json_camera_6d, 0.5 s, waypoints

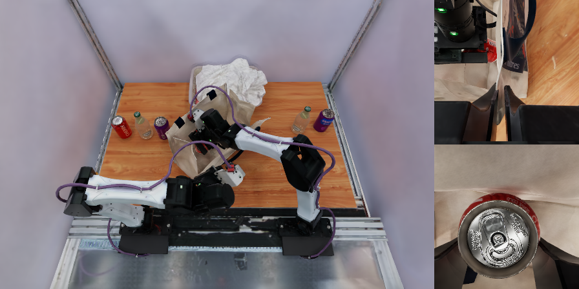R -55 -10 996, -55 -2 84, 62 -69 39, 64. L -19 91 812, 33 -48 82, 60 77 21, 7. Camera 970, -2 -50 -87
{"right": {"position": [-0.055, -0.010, 0.996], "rotation": [-0.568, -0.728, -0.385, 0.617, -0.686, 0.387], "gripper": 0.064}, "left": {"position": [-0.019, 0.091, 0.812], "rotation": [0.733, -0.418, -0.537, 0.597, 0.773, 0.214], "gripper": 0.007}}

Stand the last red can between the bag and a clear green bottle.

{"right": {"position": [0.002, -0.082, 0.858], "rotation": [-0.510, -0.753, -0.416, 0.664, -0.652, 0.365], "gripper": 0.023}, "left": {"position": [-0.030, 0.071, 0.810], "rotation": [0.592, -0.572, -0.568, 0.672, 0.739, -0.044], "gripper": 0.000}}
